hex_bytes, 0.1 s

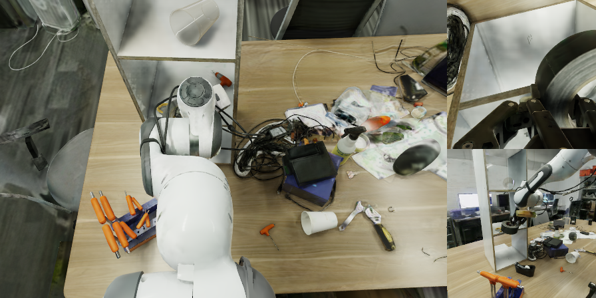R -84 815 515, -7 93 36, -96 -16 23, 32. Camera 1155, 0 89 46, 100 0 0

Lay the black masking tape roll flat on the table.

8068117BD7FA81180AFFF
